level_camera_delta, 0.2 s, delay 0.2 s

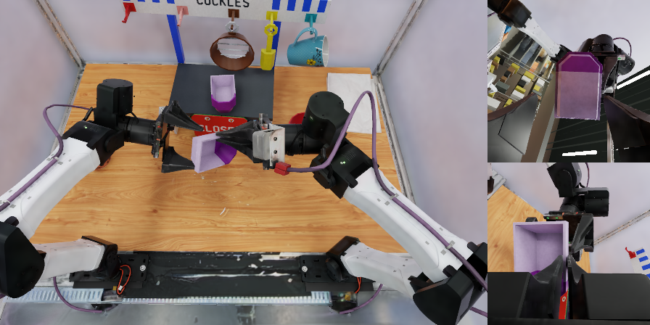R -35 493 308, -100 0 -4, -3 -70 71, 6. L -95 548 317, 98 16 -8, 18 -79 58, 84. Camera 855, 1 89 46, 100 -2 0

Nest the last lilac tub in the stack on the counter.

R500500500500500500494 L401529524530485533501
